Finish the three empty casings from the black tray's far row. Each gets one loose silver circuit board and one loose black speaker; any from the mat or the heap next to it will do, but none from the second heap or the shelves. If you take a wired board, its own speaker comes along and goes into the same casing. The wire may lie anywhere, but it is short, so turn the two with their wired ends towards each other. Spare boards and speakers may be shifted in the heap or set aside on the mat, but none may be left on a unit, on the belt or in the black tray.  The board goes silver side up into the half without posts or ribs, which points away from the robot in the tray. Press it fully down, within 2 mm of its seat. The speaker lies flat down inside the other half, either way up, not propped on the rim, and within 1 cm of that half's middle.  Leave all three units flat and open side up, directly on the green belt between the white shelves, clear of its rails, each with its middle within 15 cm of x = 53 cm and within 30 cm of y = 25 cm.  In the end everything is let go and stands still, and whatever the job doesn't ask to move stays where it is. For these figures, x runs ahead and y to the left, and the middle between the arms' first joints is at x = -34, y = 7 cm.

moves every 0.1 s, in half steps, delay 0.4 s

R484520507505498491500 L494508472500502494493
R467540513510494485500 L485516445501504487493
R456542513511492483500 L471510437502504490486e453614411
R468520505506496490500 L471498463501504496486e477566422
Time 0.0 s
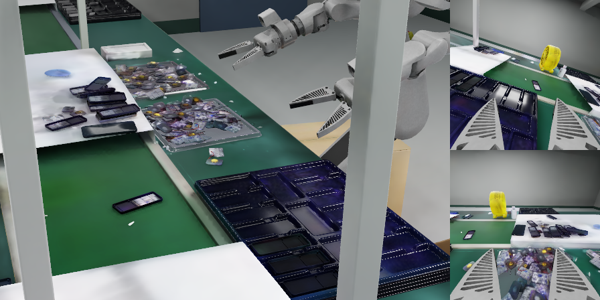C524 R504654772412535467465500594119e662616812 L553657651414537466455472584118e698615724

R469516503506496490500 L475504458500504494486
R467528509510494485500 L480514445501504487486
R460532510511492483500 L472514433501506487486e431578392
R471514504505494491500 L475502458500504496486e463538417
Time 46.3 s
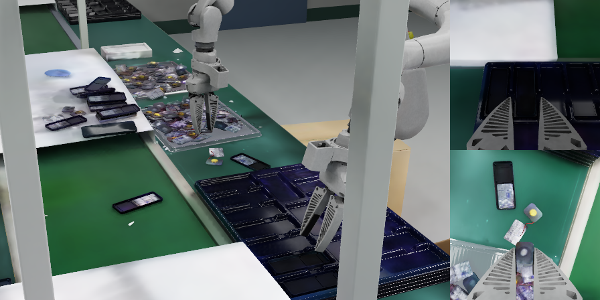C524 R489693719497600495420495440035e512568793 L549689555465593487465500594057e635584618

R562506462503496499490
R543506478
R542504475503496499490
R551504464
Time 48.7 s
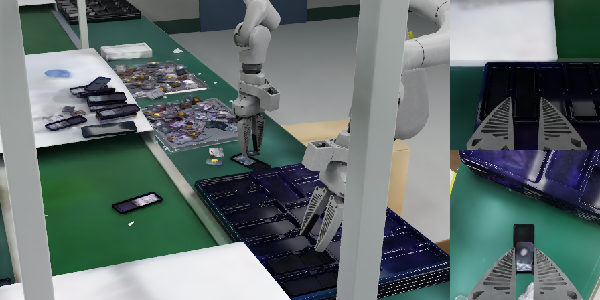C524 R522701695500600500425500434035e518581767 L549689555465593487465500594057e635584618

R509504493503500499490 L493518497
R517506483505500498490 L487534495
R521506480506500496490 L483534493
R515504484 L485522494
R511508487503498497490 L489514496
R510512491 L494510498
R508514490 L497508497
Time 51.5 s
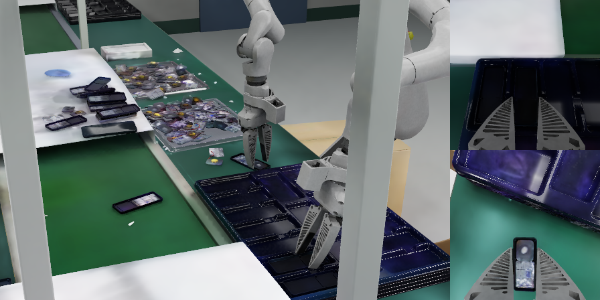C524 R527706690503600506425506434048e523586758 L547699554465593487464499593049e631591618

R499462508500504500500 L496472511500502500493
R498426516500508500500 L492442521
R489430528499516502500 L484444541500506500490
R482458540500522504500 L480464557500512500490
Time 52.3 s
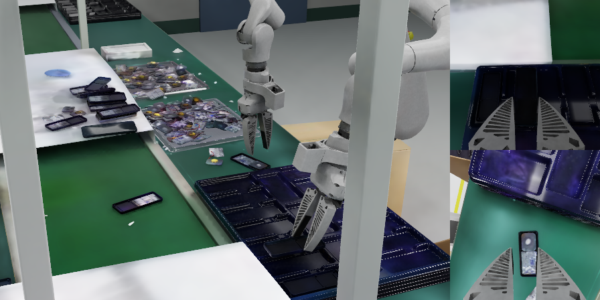C524 R527697694503600505421506439049e520580762 L544690560464593488467500595049e634588618

R492498553502524501500e486496535 L474498573500518500490
R494498536500518500500e491482524 L482500551500514500490
R486496535501516503500 L483502554500514500490
R489494539499520502500 L477500564500518500490
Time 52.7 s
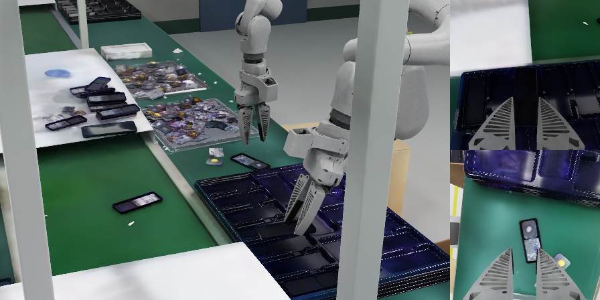C524 R524694702502600504413504451049e517580769 L540687571464593491475500597049e636587619

R490496548501524503500 L471500575502520501490
R494498538502518501500e492484527 L480500552502514501490
R496500539503516499500e492470527 L478496551500514500490
R485490533499520504500 L476498562500518500490
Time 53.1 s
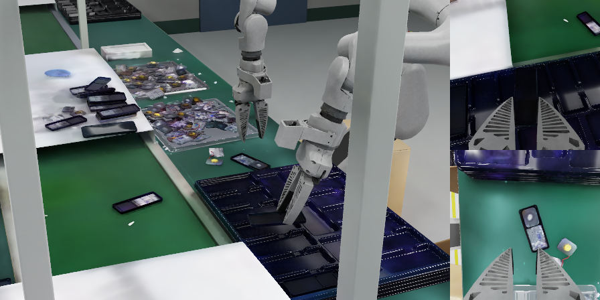C524 R523694709502600504407503463049e515579774 L536687582463593494486500599049e637587619

R486492542499524504500 L470496572500520500490
R491496535499516502500 L477494549500514500490
R493496536500516500500e497462529 L476494551499514502490
R496498543500520500500e498450533 L475494559499516502490
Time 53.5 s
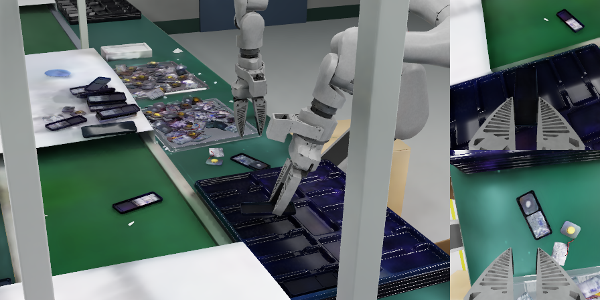C524 R522694717502600505403503476049e514578780 L532688594463593499497499600049e636588619

R482488536499522504500 L476498572500520500490
R487490523499516504500 L481496548500514500490
R489494528499516502500 L484494552499514502490
R492496538497520501500e502472539 L487496561499516502490
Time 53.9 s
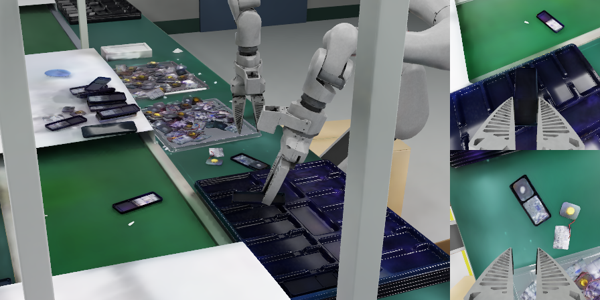C524 R521695726502600505401502489049e512576788 L528688606463593504508499600049e634589619

R489496545499524502500e503470546 L488500575500518500490
R489490524497516503500 L492500553498512499490
R490492526499516502500 L495494552497512501490
R494496538500522500500 L500496562499514502490e496490499
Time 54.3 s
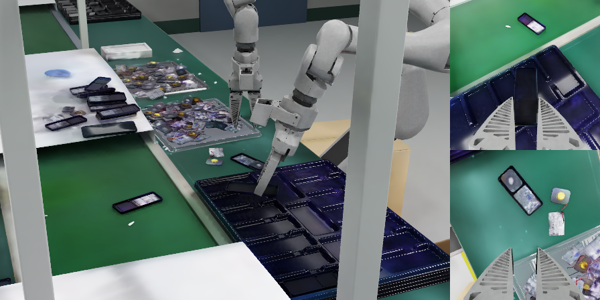C524 R519694733500600505400500502049e512571794 L524688617464593508519499598049e632591619

R490496543499524502500 L505502577502518501490e494490498
R493494529497516501500 L496492548499512502490
R493494529497516501500 L499492551499512502490
R492496538499522502500 L508498568500514500490
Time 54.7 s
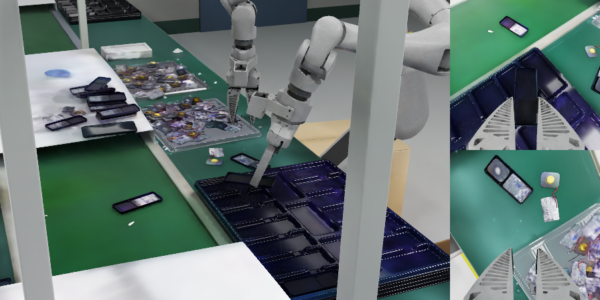C524 R517694740500600505401499515049e513568801 L524688630465593511528499596049e630592619

R492496544499524502500 L512500580502516501490
R493496529499516502500 L512502558502510501490e494490498
R491500533499518502500 L512502556500510500490e493488497
R490504543499522502500 L504490557499512502490
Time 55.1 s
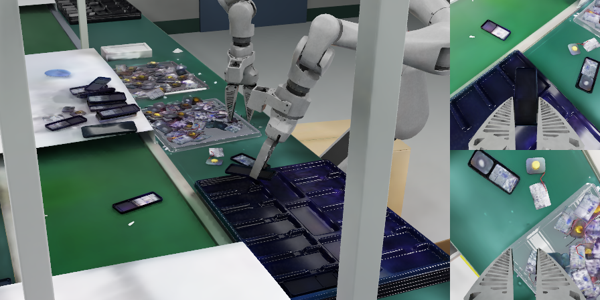C524 R515694748499600504404498528049e514567810 L524688641466593514537500593049e630592619

R489506551497524501500 L508492574499516502490
R493502534497516501500e520516548 L510498557500512500490
R498498512498508499500 L512500558502512501490e484494498
R503498499 L513500567500514500490e479494498
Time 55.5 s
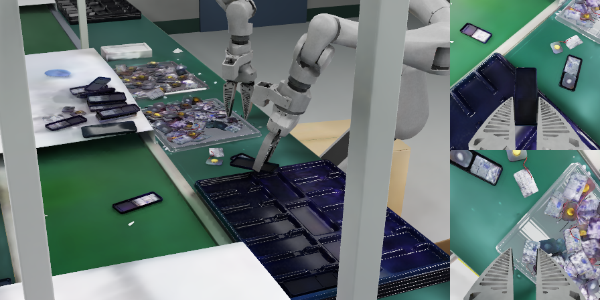C524 R513695756498600505409496541049e516567818 L527689654467593517545500589049e629592618

R504498500 L505492571499514502490
R505496498 L501490552501510503490
R505496498 L504494555502512501490
R506496496 L511498566500514500490e468496500
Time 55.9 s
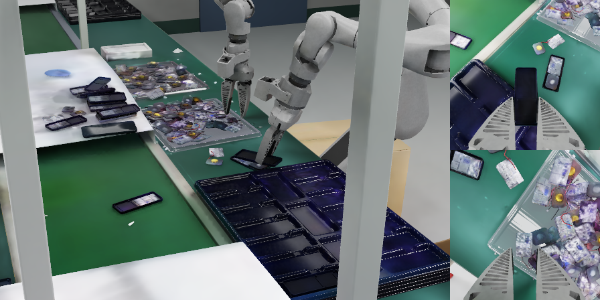C524 R511696762497600505413495549049e519569825 L530690666470593520553499585049e626593619

R503496497 L509494576499516502490
L496488550500510504490
L502492556501512503490
L513498567500514500490e459498506
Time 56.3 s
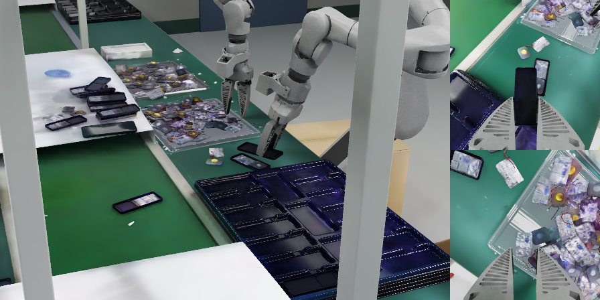C524 R512696762498600505413496549049e519569825 L533690678472593523560499580049e621594619

L511494577499516502490
L495488552500510504490
L501506554502510501490
L509524559500512500490e457504511
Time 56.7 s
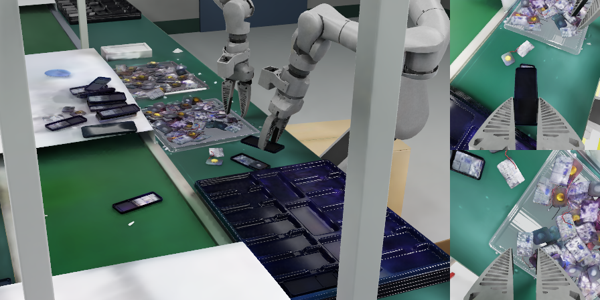C524 R512695762498600504413496549049e519569825 L535690690474593525566499575049e615595620

L508526568500512500490e451504515
L493506545503508503490
L491518524
L492534510
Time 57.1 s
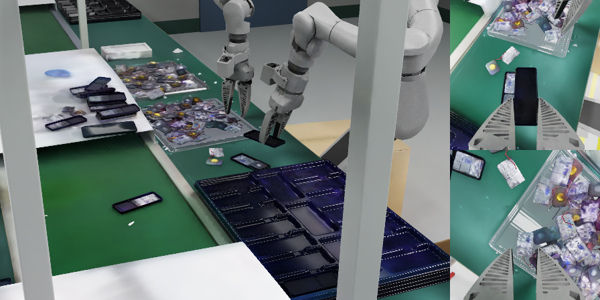C524 R512695762498600504413496549049e519569825 L537692701475593527572499569048e608597622

L499538513e485494505
L498530512e482484502
L478512500
L483512500
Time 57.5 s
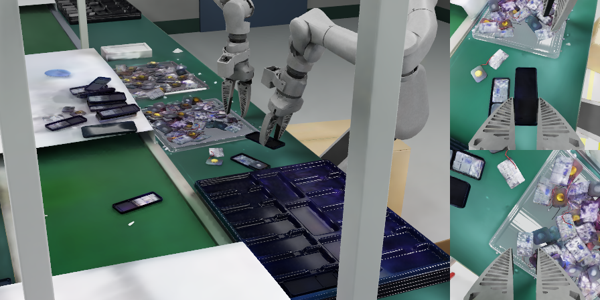C524 R512695762498600504413496549049e519569825 L537697708476593528576500566048e602598623

L494512504
L498510506e487484501
L497510503e485480501
L482500497
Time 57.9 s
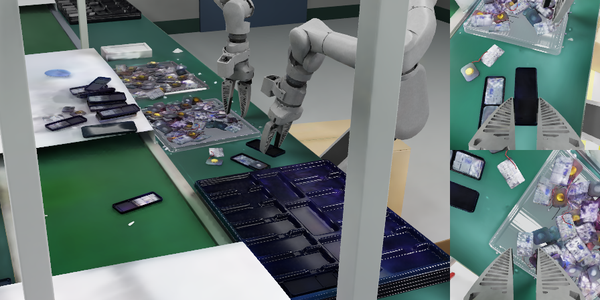C524 R512695762498600504413496549049e519569825 L537703710476593528576499566048e600597624

L488504498
L494508500
L497506501e491488501
L497502503e491486501
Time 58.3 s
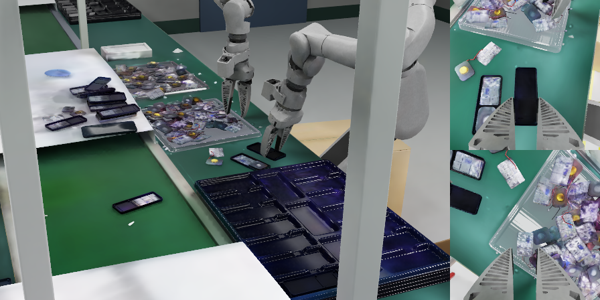C524 R512695762498600504413496549049e519569825 L537706711477593529576499565048e598596624

L500500500
L500500500
L504492501
L499490502
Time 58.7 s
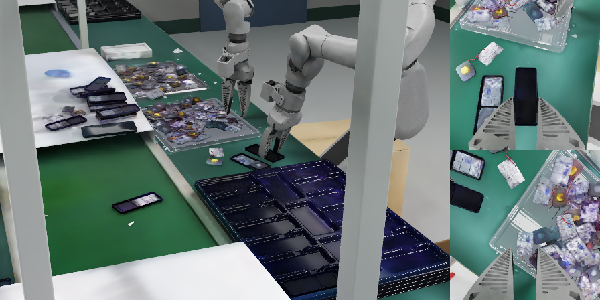C524 R512695762498600504413496549049e519569825 L537707710476593528576499565048e598596624

L499494502
hold
hold
R502530501504500506500 L500498500498500499514
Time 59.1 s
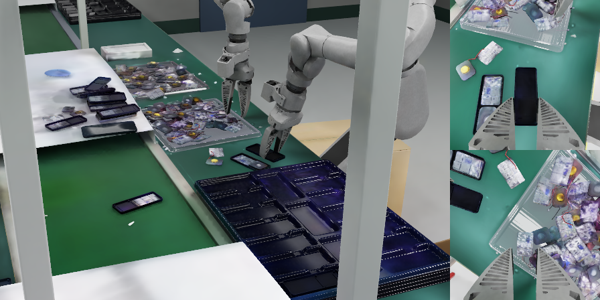C524 R512695762498600504413496549049e519569825 L537706710476593529575499566048e599596624

R502560501510502513500 L500498500498500499513
R507558503508502507500 L495470492500502500511
R510540506 L491442484e505450487
R502520507 L492454486e502454490
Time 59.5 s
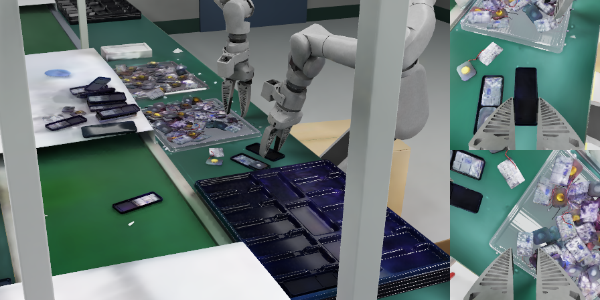C524 R511696762497600505413495549049e519570825 L537706710476593529575499566049e599595624

R500514504 L478476463504498506500
R499514504 L472486451509498510500
R499514504 L473490442507498509500
R500512504e497492492 L487494467
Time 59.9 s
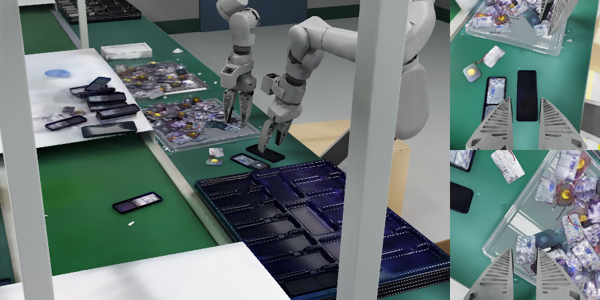C524 R512703762493599508414490549049e517573821 L537700709477593529576499565060e600591623

R500508504e497488492 L487498473503498503500
R494502500 L483500472505500504500
R496502500 L482500469505498504500
R497504503 L486500475502498505500
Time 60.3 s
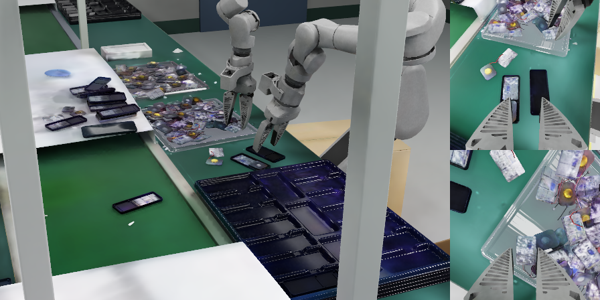C524 R513705762494599508414490550049e517574820 L532697701473590533576499565060e608586619

R497502501 L488500480502498505500
L492502486
L492502486
L494502489502500501500
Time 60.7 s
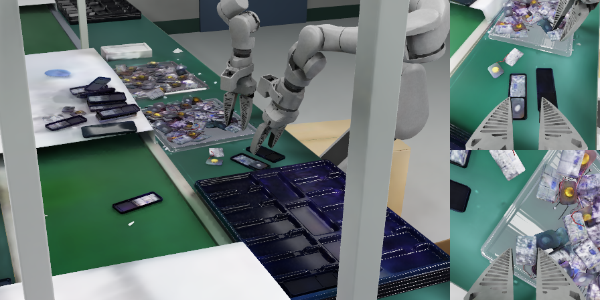C524 R512706762494599508414490550049e516573820 L530697696470589535576499566060e612584618

L492500488
Re498488493 L492500488503500503500
Re498488493 L491500490
L496502494
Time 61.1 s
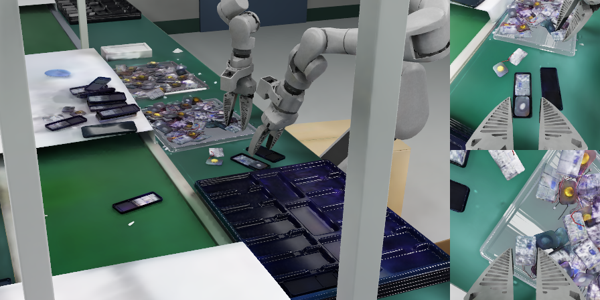C524 R512706762493599509414490550049e516573819 L529697693469588536575499566060e615583618

L499502497
hold
hold
hold
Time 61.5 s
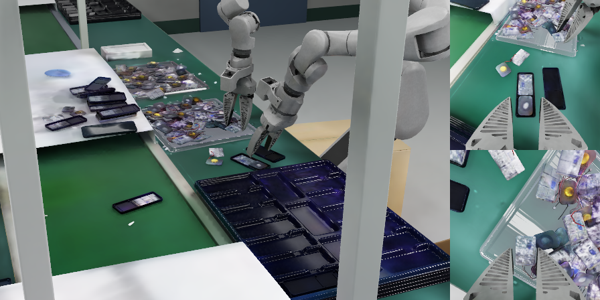C524 R512706762493599509414490550049e516571819 L528696691468587538575499566060e616583617

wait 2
R499500502499500502493 L492516510
R499500502499500502493 L485526516
R499500502500500500486 L485528518
R498500499500500500486 L489518513
R500500500500500500486 L495516507
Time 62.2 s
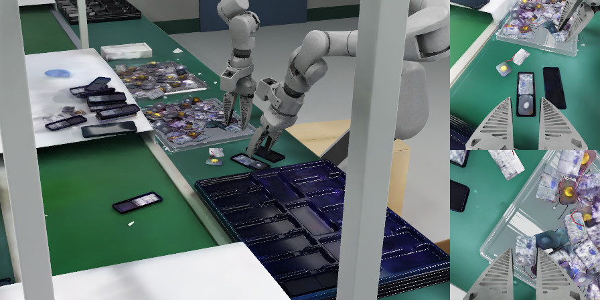C524 R512706762493599508414490550048e516571819 L527697691468587538575499566060e616583618

R502500501500500500486 L497518501
R502500501500500500493 L498518499
R500500500500500500493 L498514499
R500500500500500500493 L499512497
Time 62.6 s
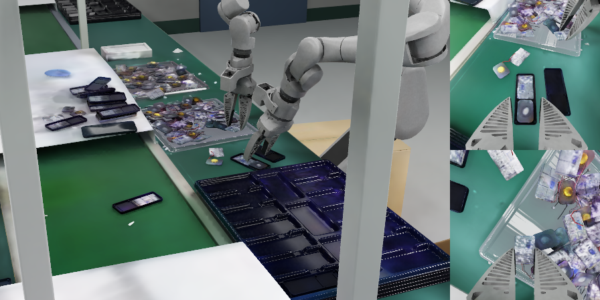C524 R512706762493599508414490550039e516571819 L525701694468587538575499566060e612587618

L499508497
L498508499
L498510499
Re498492493 L498510499
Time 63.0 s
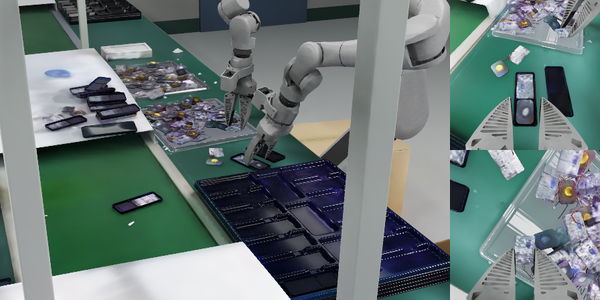C524 R512706762493599508414490550039e516571819 L525705694468587538575499566060e611588619

Re498492493 L498506499
hold
hold
hold
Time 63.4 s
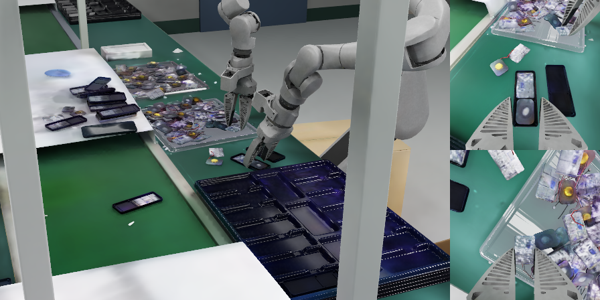C524 R512706762493599508414490550039e516571819 L525706694468587538575499566060e611589619

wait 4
L500500500500500500493
L500500500500500500493
L500500500500500500486
L500500500500500500486
L500500500500500500486
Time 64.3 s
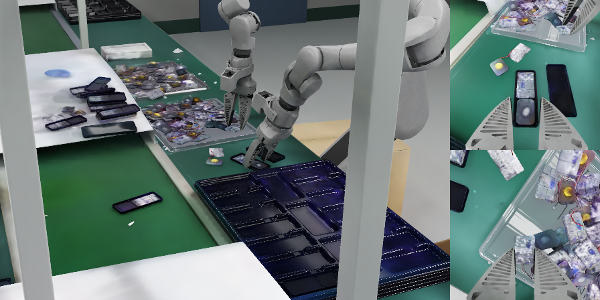C524 R512706762493599508414490550039e516570818 L525707694468587538575499566059e611589619

L500500500500500500486
L500500500500500500493
L500500500500500500493
L498470499500498500493
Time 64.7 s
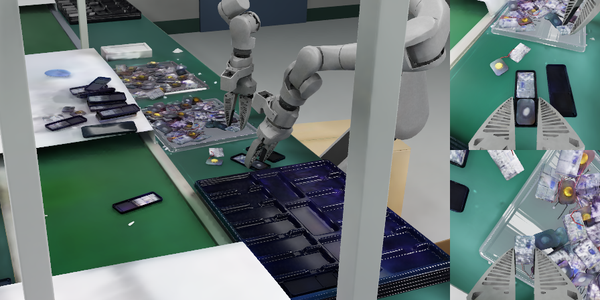C524 R512706762493599508414490550039e516570818 L525707694468587538575499566049e611589619

L494440498500496500490
L497450497
L491454486498490499490
L485444479500484500490
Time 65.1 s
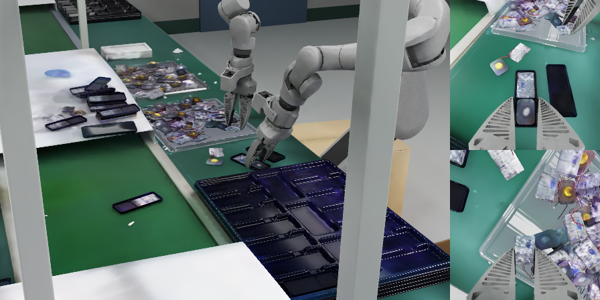C524 R512706762493599508414490550039e516570818 L525706694468587538575499566048e611589619

L480432473500482500490
R500486500 L481456454501480498490
R500470500 L477478437498480499490
R497462501 L477492427498478499490e522500498
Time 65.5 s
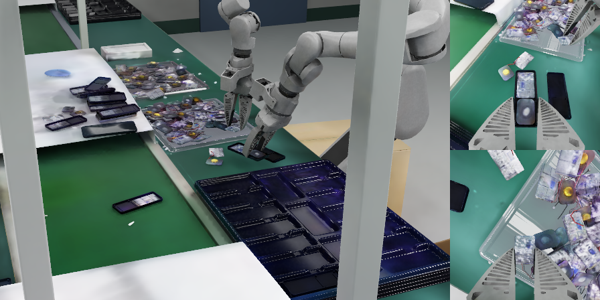C524 R512706762493599508414490550039e516570818 L523696693465587536571500570048e612585618

R495474502 L486494454501486498490e516504498
R499472491502490501490 L500510457502486494490
R506462479501482498490 L491506445501482496490
R510454469501478498490 L481502428501478498490
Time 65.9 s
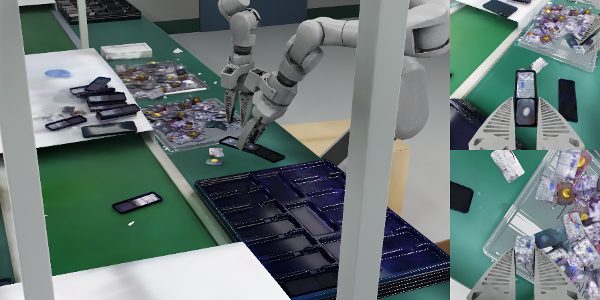C524 R513703762493599508414490550039e517568819 L517687683459586530561501579048e615581617

R504470480500486500490 L488500454501486498490
R504486480500482500490 L487498456502486501490
R508492475500476500490 L482498446502482501490
R511494472501472498490 L476498430501478498490
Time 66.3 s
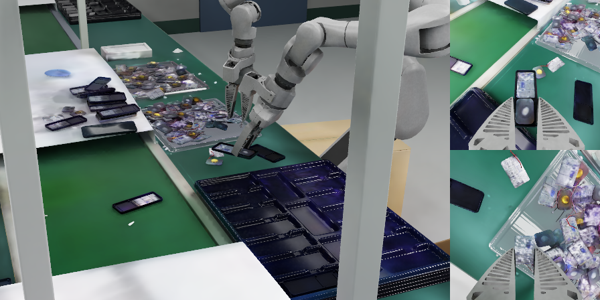C524 R514697759494599508411491544039e517564817 L514688672457587525552501585048e618581617

R508498484501482498490 L484498457501486498490
R506500485501482498490 L484496457502488501490e504510500
R507500477499476497490 L482498446503484499490e504512500
R510500474499472497490 L491514434502480494490
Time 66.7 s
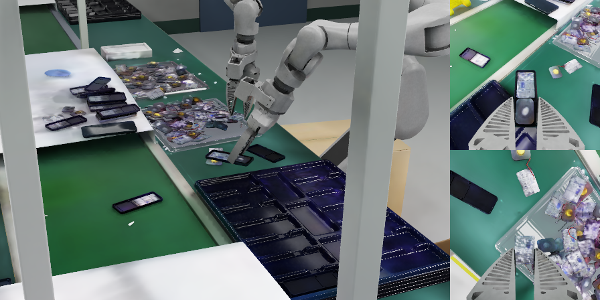C524 R515693755493600507406491532039e516562814 L510688661454587520542501591048e619580617

R508502486501482498490 L496508462501486496490
R508502484503482499490 L488500459503486499490
R507500477500476500490 L484500447503482499490
R508500473501474498490e495518481 L477500433500480500490
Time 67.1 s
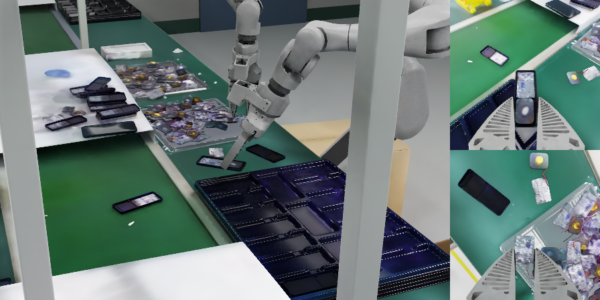C524 R516693750494600505402493518039e515562810 L505687649452586515531501595048e619581617

R508500484501484498490e496516488 L483498461502488501490
R507504488501482498490 L483496461503486499490
R508500479501476498490 L477494448503482499490
R512500475501474498490 L473494436502480501490e486516503
